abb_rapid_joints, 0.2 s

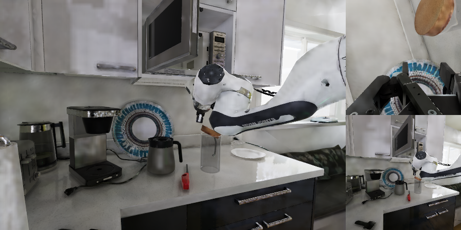R joints -64 -47 83 -110 -15 147 -10, 630 304 320, 83 -39 -39, -27 32 -91, 50. Camera -58 701 376, 93 -35 -8, -35 -94 1
MoveAbsJ [-64.3,-46.7,82.6,-109.9,-15.0,147.3,-10.0], vmax, fine, tool0;
g_MoveTo 49.6;

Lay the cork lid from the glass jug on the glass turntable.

MoveAbsJ [-81.4,-61.0,91.7,-90.0,-9.1,126.4,5.3], vmax, fine, tool0;
g_MoveTo 49.2;
